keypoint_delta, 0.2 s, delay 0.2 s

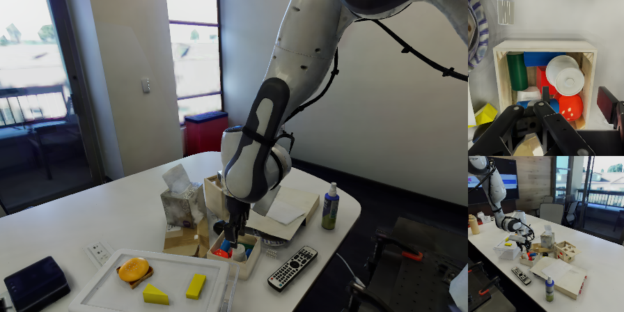R -3 511 621, -2 100 3, -40 2 -92, 54. Camera 629, -1 37 93, 100 3 0

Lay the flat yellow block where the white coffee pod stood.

R467447439504501513504500479
